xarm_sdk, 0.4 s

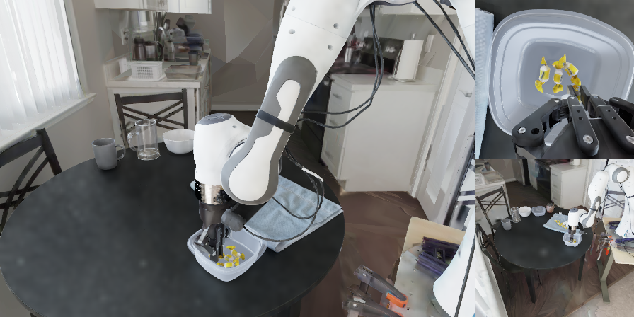R 508 127 33, 0 -1 -100, -5 100 -1, 14. Camera 152 589 550, 50 -76 -41, -83 -55 2
arm.set_servo_cartesian([508.4, 127.4, 33.0, -179.7, -0.2, -177.1])
arm.set_gripper_position(133)

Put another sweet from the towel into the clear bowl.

arm.set_servo_cartesian([508.7, 127.3, 33.9, -179.7, -0.2, -177.1])
arm.set_gripper_position(292)
